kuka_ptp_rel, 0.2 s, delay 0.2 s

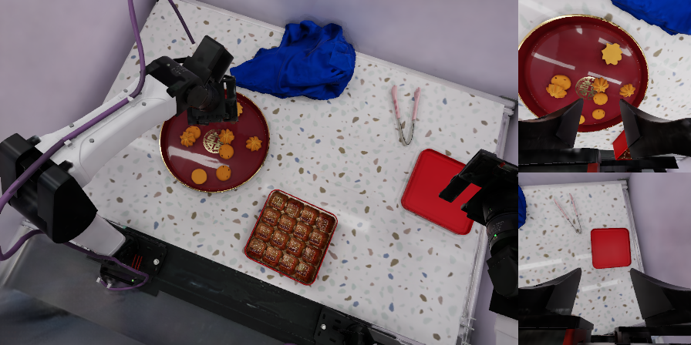R joints -1 76 77 -40 13 0, 362 -348 262, 75 -24 -61, -19 -97 15, 89. L joints -16 106 85 -50 -6 -38, 383 193 99, 34 1 -94, 37 -92 12, 66. Camera 153 0 757, 20 8 -98, 35 -94 0

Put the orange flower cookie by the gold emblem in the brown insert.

L: PTP_REL {A1 -0.03, A2 0.41, A3 -4.23, A4 4.62, A5 0.00, A6 0.15}
L: GRIP(61.8)
